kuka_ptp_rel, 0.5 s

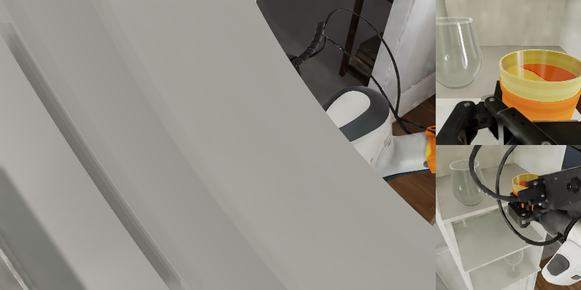R joints 32 -36 -1 -142 -98 133 -73, 515 152 296, 96 -26 -11, -26 -96 1, 73. Camera 76 670 931, 39 -50 -77, -78 -62 0

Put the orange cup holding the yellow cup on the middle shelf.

PTP_REL {A1 2.29, A2 12.54, A3 -1.51, A4 -2.19, A5 -24.44, A6 2.58, A7 25.64}
GRIP(32.9)
